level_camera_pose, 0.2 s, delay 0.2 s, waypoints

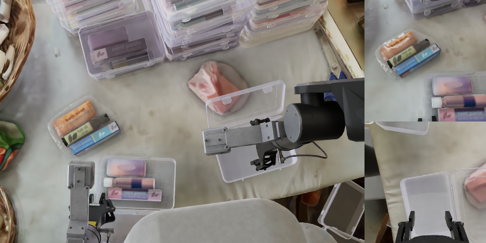R 142 1060 151, -20 98 -1, -8 -1 100, 54. L -173 1116 52, 1 86 51, 100 1 -4, 16. Camera 1142, 0 98 19, 100 0 0
R536765288480598499492499600054 L457779263501586551600501496016

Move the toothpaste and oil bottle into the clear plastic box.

R513767278480598500497500600054 L455769272512595528599490493017
